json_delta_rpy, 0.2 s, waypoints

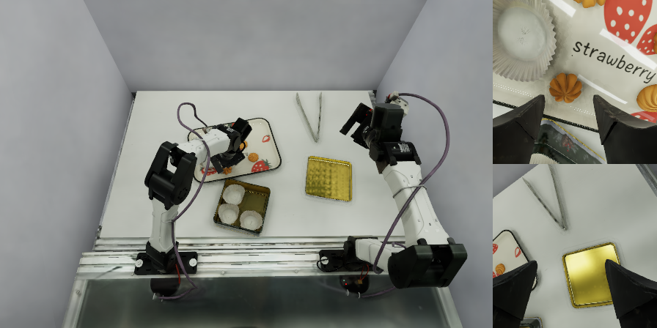R 345 -316 260, 81 -18 -55, -40 -87 -30, 83. L 355 110 34, 30 22 -93, 57 -82 -1, 57. Camera -169 45 952, 50 -1 -86, -1 -100 0

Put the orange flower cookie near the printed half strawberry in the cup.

{"right": {"position": {"x": 0.1, "y": 0.0, "z": 0.2}}, "left": {"position": {"x": 2.0, "y": 6.3, "z": -13.5}, "rotation": {"roll": -0.5, "pitch": 0.0, "yaw": 1.6}, "grip": 0.69}}
